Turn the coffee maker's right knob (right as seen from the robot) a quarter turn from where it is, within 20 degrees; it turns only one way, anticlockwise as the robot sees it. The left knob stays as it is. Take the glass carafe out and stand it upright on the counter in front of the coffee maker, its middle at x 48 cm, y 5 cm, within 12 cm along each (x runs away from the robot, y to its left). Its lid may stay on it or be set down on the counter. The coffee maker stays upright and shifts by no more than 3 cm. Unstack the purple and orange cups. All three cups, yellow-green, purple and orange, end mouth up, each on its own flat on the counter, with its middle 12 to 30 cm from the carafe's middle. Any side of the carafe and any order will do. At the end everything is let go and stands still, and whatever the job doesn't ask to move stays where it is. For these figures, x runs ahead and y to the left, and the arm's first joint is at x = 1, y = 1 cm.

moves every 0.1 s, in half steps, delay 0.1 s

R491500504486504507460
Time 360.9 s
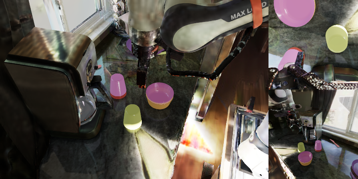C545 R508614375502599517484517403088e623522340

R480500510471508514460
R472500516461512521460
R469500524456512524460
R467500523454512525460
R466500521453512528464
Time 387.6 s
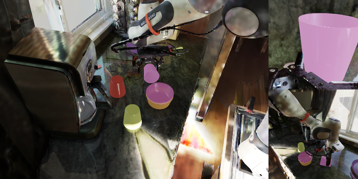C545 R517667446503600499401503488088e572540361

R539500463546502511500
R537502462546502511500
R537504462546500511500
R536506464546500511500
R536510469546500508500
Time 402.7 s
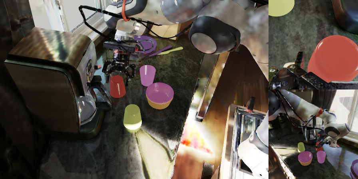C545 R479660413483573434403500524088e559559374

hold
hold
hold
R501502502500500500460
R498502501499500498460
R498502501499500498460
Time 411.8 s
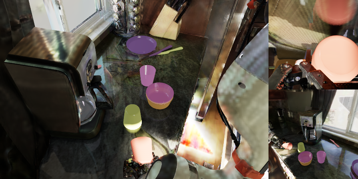C545 R507665333492559580401500489065e581536323

R498504501470500497523
R502502504455502495523
R509494509448504494516
R515488508445504494508
R518488505445502494500
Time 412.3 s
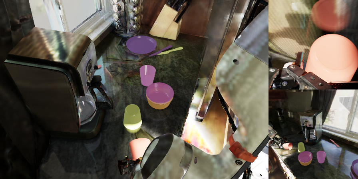C545 R505668333492575566401500489088e584533328

R521492501445502494500
R520494499445502494500
R520496499445502494500
R517496498445502494500
R515496499448502494500
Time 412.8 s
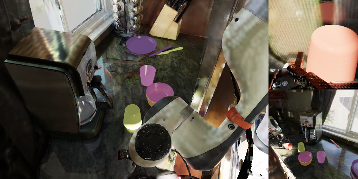C545 R505667334496593537401500489088e592527338

R513496500448502494500
R513498498448502494500
R513498498448502494500
R513498498448502494500
R512498496447502493500
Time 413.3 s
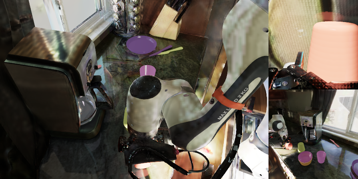C545 R506667335499600503401500489088e596526343

R509498496447502493500
R510498493447500493500
R509498491446500491500
R503496487444500490500
R496498487443500488500
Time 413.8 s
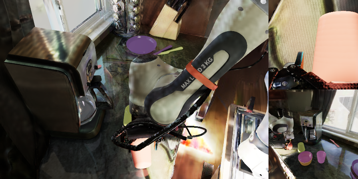C545 R508667336501596472401498490088e595526346

R491500487443500488500
R487502487457500490500
R486504485474500493500
R488504481486500494500
R489500474490500494500
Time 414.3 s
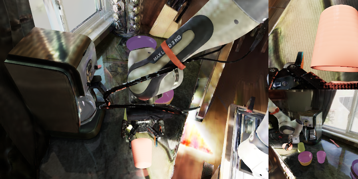C545 R508667338503586449401498490088e590528348

R492498475490500494500
R492498475490500494500
R492500479493502495500
R494504487
R498504492
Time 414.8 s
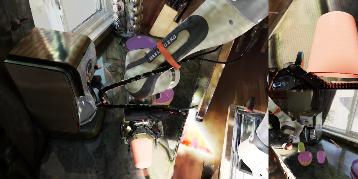C545 R507666336505584446401499489088e588529348

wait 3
R501496502
R501496502
R501496502
R501496502
R501496502
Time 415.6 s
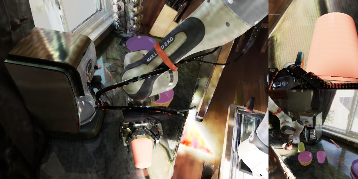C545 R507667335506584445401500490088e587529348

R503496501
R503496501
R503496501500500500460
R503498501500498500460
R503498501500498500460
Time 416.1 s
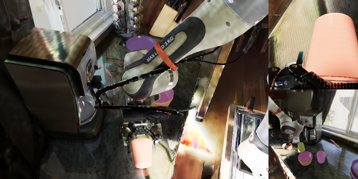C545 R507667335506584445400500490080e587529348

R503500501502498499460
R503500501502498499460
R503500501502498499460
R503500501502498499460
hold
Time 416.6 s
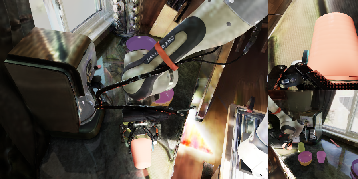C545 R507666335506584446401500490074e587529348

hold
hold
hold
R498474501515498504490
R496448502531496509490
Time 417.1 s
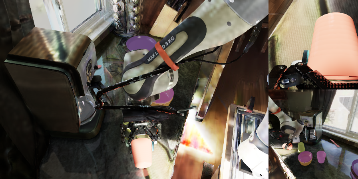C545 R507666335507584447401501489074e588529348

R478440500545494514490
R464440495549494518490
R449460496552494519490
R438480502551494517490
R428496504551494517490
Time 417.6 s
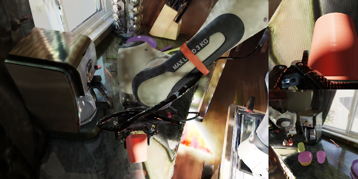C545 R501657336503596473401499484074e597526346

R420502506550494515490
R411504504550494515490
R403506503550492515490
R400510501549492514490
R399512499549492514490
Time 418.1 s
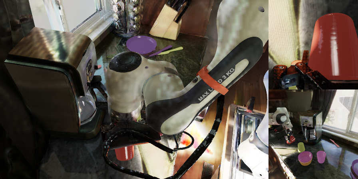C545 R490654338494600507402496479074e594526343

R399512499551492513490
R400512501552490510490
R401510502552492510490
R401508502552492510490
R401508502554492509490
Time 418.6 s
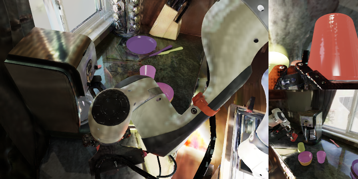C545 R475652339484591538404494472074e584531336

R401510502554490509490
R404512501553490507490
R412514499547492506490
R423516498540494505490
R443526497528494502490
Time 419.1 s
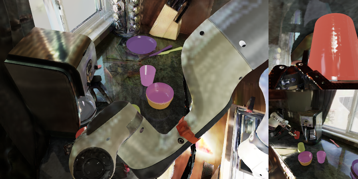C545 R460651340475573563406496467074e574538327

R458534496520494499490
R472538498514496497490
R481538498510496497490
R485536496509496496490
R486536494507496496490
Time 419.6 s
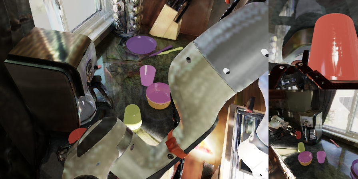C545 R455654340473566570406497466074e568544323

R486536494506496495490
R488534493506496495490
R490528494506496495490
R490524494504496496490
R493520495504496496490
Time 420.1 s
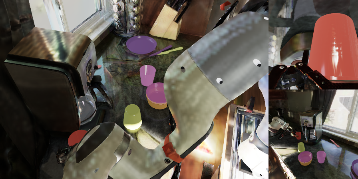C545 R454657340472565571406498466074e567546321

R495518494504496496490
R495518494504496494490
R495516494504496494490
R496512496502496495490
R497506499
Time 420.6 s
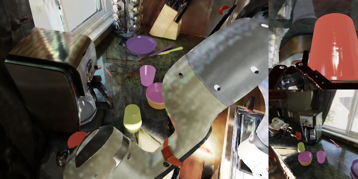C545 R453658340472563572406499465074e566548320

hold
hold
hold
R505502497
R505502497
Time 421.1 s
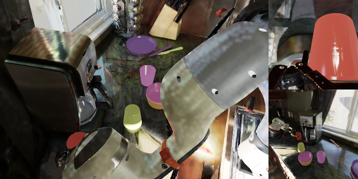C545 R452659340472563572407501464074e565549319

R504500498
hold
hold
hold
R504460494498502501515
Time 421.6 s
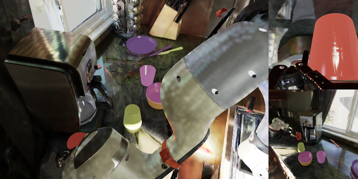C545 R453659340473564572407501464074e565548320

R507420488498502501515
R520386490497506499515
R535368494497510499508
R562404512495516498500
R585450527495522498500
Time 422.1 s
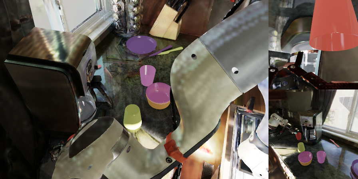C545 R453644339474565572406499467088e570543322

R602490543494524496500
R585508536496518497500
R584514539496520500500
R588512543496522502500
R598512550495526503500
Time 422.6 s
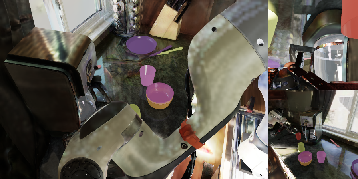C545 R466641344484568572403501477088e577537326

R580506541495522503500
R583504541495522503500
R588504543495524503500
R595506547495526503500
R580506541495522503500
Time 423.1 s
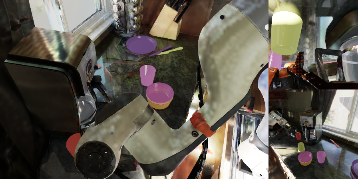C545 R479643351493570571401501489088e582533330

R573504535496520504500
R564502531497518504500
R561502528497516504500
R554500524497514504500
R549500523497514504500
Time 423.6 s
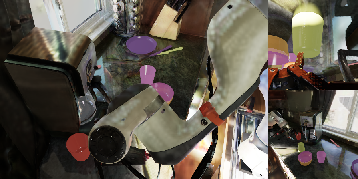C545 R489645356500572569400502498088e586530333

R541498520499512503500
R538498517500512504500
R535498516500512504500
R533500517500510504500
R533500517499510503500
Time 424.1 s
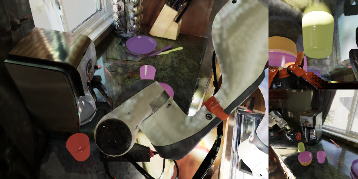C545 R494645358503573568400501503088e588529335

R528498515499510503500
R521496512502508504500
R517496507502506504500
R514496506502506504500
R514496506502506504500
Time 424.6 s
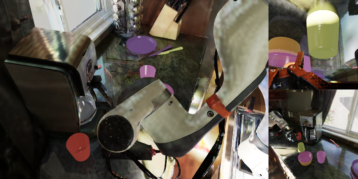C545 R496646359504574568400502505088e590528336

R514496506502506504500
R512496505
R509496505
R504496503
hold
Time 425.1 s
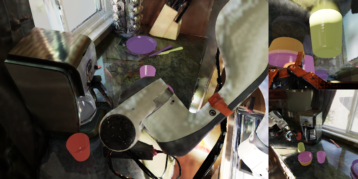C545 R497645360505573568400500507088e590528337

hold
hold
hold
hold
hold
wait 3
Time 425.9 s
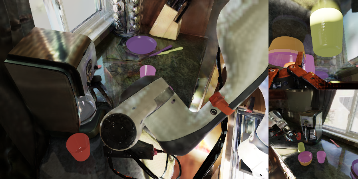C545 R498645360505573568400500508088e591528337

hold
R501524520
R503544541
R504558554
R501560551
R497556544
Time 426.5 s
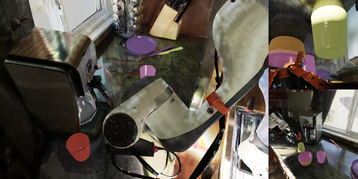C545 R499649365506572569400501508088e589528337

R495548534
R494542528
R494536523
R492532520
R491528518
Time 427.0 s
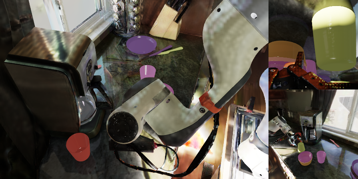C545 R500656372506572569400501508088e586530337

R492526515
R492524515
R492524515
R493522512
R492518511
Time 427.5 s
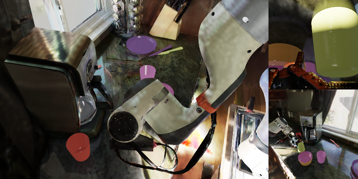C545 R500659374506572569400501508088e584531337

R492514506
R493512504
R492510502
R492510502
R495508503
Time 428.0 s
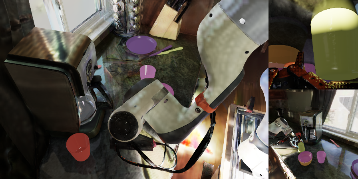C545 R499660375506573568400501508088e584531337

R496506502
hold
hold
R500498496
hold
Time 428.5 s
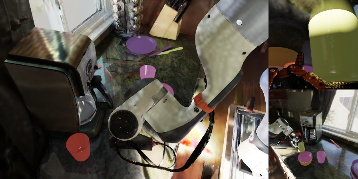C545 R499661376505573568400500507088e583531337

hold
hold
hold
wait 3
R500498500500500500460
R500498500500500500460
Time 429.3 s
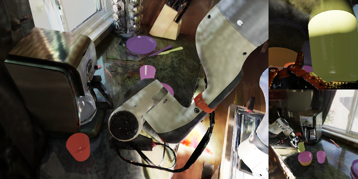C545 R499661375505573568400500507086e583531337

R500498500500500500460
R500498500500500500460
R500498500500500500460
R500498500500500500460
R500498500500500500460
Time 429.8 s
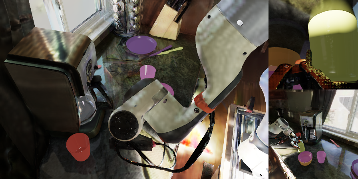C545 R499661375505573568400500507065e583531337

R500498500500500500460
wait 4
R501462497489500501490
R501426493481500503490
R499426480463502503490
R503440470453502503490
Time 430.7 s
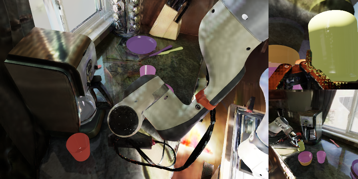C545 R497657374504576565400499508065e586530339

R507470461444500503490
R504496454442498504490
R504514449440498505490
R499520449443498506490
R498520450443500506490
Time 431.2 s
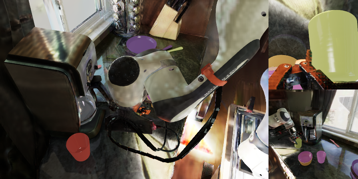C545 R497651367503593537401499510065e596526345

R496516451444500508490
R494514452444500508490
R492512453445500510490
R491510455445500510490
R489510456445500511490
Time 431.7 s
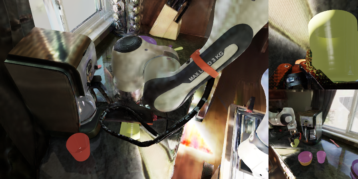C545 R497654357500600502401500512065e597525347

R489510459445500511490
R487512460447502511490
R488516461446502509490
R489518461447502506490
R486518462447500506490
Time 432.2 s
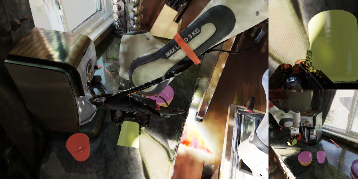C545 R497655347494594467401499513065e596526348

R481516462447500506490
R475514463445502507490
R473516464445502507490
R472518467446502509490
R471522468448502508490
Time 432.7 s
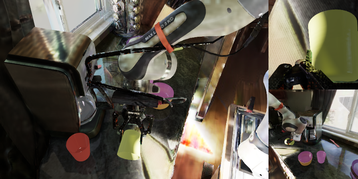C545 R497657337491577436401500514065e589528348

R472520480462502505490
R473528491477502503490
R474532497487502502490
R476532496492502502490
R479530497492502502490
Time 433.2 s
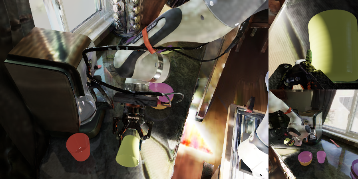C545 R496660333489563423401500515065e580533348

R480530501494502501490
R479528503494502501490
R480530505494502501490
R480526505494502501490
R483522506
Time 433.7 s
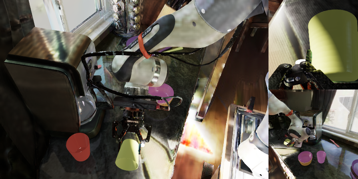C545 R496663332489561421401501514065e577535348

R483516506
R483512506
R482508504
R482508504
R485508505
